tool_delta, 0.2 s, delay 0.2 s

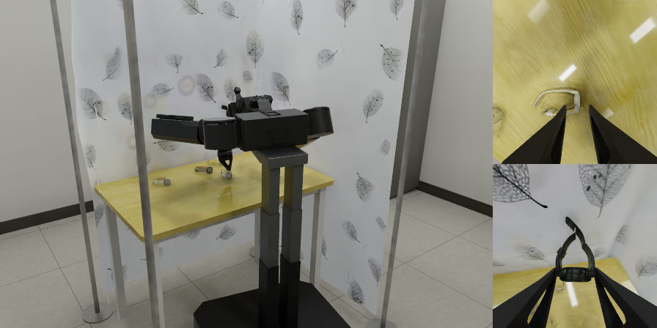R -61 516 2178, -39 48 79, 90 1 44, 57. L -86 735 1970, 24 97 1, 6 0 -100, 35. Base. Camera 794, 0 34 94, 100 0 0

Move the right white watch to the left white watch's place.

R500500500500500500480 L497496513502500497501 B500500500
